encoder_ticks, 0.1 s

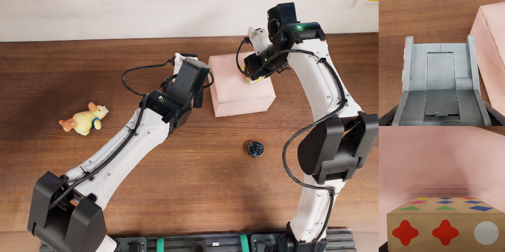R joints 5 126 119 -63 -7 -18, 499 -190 147, 33 14 -93, 39 -92 0, 55. L joints -35 102 82 -29 -19 -20, 425 25 182, 69 -8 -72, -12 -99 -1, 53. Camera 68 27 788, 37 -1 -93, -4 -100 0
2104,3485,3402,1328,1973,1846,55,1652,3210,2977,1723,1831,1826,53

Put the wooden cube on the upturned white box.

2093,3495,3398,1343,1977,1856,14,1652,3211,2977,1723,1831,1826,12
